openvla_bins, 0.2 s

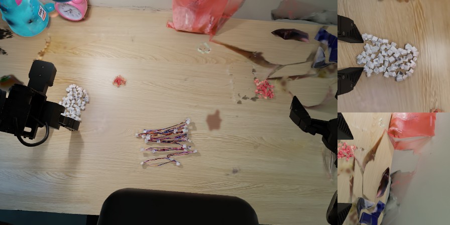R 354 -50 766, -17 -66 73, 98 -16 8, 108. L -291 32 854, -3 20 98, 98 22 -2, 47. Camera 868, 3 -19 -98

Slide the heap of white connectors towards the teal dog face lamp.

128 128 128 128 128 128 255 133 109 132 128 128 128 109
